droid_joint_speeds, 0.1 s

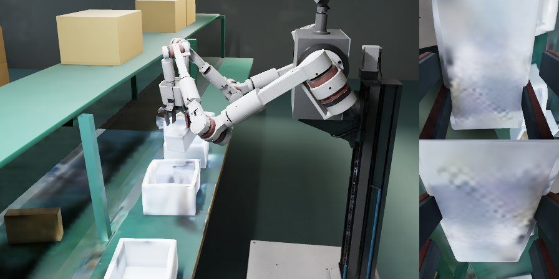R joints 159 -104 -109 -66 21 131 137, 559 -47 291, 2 6 -100, -98 20 -1, 67. L joints -143 -101 139 -83 -50 108 -147, 570 -13 302, -6 -30 -95, 98 -21 0, 78. Torso joints 601. Base. Camera 203 1670 872, 13 -93 -34, -99 -14 0

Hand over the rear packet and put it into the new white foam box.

[0.00, 0.00, 0.00, 0.00, 0.00, 0.00, 0.00, 0.66, -0.08, 0.02, -0.07, -0.03, -0.07, 0.08, -0.01, 0.00, 0.000, 0.000, 0.000, 0.00]
